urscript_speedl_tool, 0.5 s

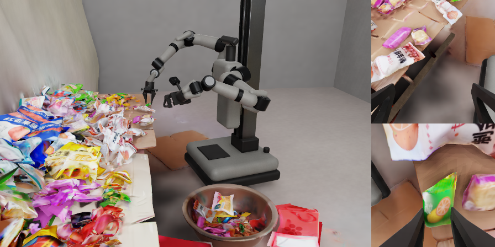R -233 587 1988, -7 98 -17, -100 -7 3, 30. L -71 482 1620, -53 56 63, 77 0 64, 89. Camera 613, 0 34 94, 100 0 0

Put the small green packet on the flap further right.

speedl(in_tool([-0.003, -0.001, 0.002, 0.00, 0.00, 0.00]), a=5) # right
rq_move(176) # right
speedl(in_tool([0.000, 0.000, 0.000, 0.00, 0.00, 0.00]), a=5) # left
rq_move(0) # left
